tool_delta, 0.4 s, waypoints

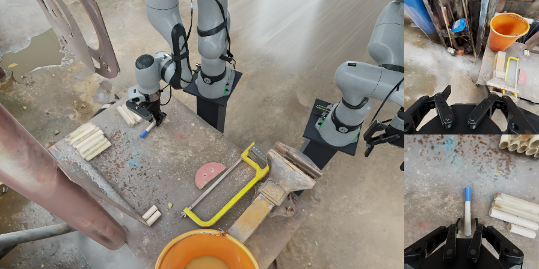R -219 1083 742, -4 100 -8, -82 1 57, 42. L 496 704 346, -20 88 -42, -89 1 46, 90. Camera 1100, 0 85 53, 100 0 0

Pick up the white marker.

R503500500499500500500 L500500500500500500501
